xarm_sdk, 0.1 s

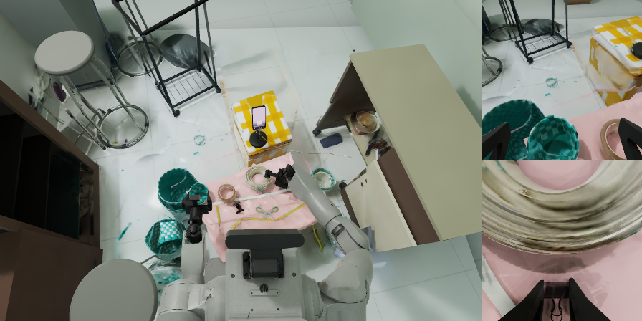R 577 -164 17, 7 23 -97, 96 -27 1, 21. L 451 252 245, 94 0 -35, -1 -100 -3, 89. Camera 54 50 1511, 41 0 -91, -3 -100 -1
right.set_servo_cartesian([577.0, -164.5, 16.5, 179.6, -13.6, 74.7])
right.set_gripper_position(201)
left.set_servo_cartesian([450.9, 251.8, 245.3, -174.7, -69.5, -5.5])
left.set_gripper_position(843)

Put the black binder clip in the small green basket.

right.set_servo_cartesian([577.6, -164.8, 27.3, 179.6, -13.6, 74.7])
right.set_gripper_position(0)
left.set_gripper_position(835)
